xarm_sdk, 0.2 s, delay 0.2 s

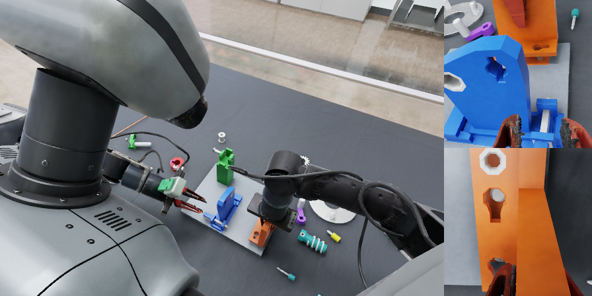R 305 -156 75, 1 0 -100, 0 -100 0, 14. L 259 16 98, 24 -90 -36, -96 -17 -22, 20. Camera 4 -197 696, 57 33 -76, 50 -87 0
right.set_servo_cartesian([304.8, -156.0, 74.6, 179.8, -0.6, 0.2])
right.set_gripper_position(141)
left.set_servo_cartesian([259.0, 15.9, 97.7, -148.8, -64.8, -108.6])
left.set_gripper_position(198)

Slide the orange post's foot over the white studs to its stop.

right.set_servo_cartesian([302.8, -154.9, 58.9, 180.2, -0.2, 0.3])
right.set_gripper_position(0)
left.set_servo_cartesian([259.1, 15.8, 97.9, -148.5, -64.7, -108.9])
left.set_gripper_position(187)
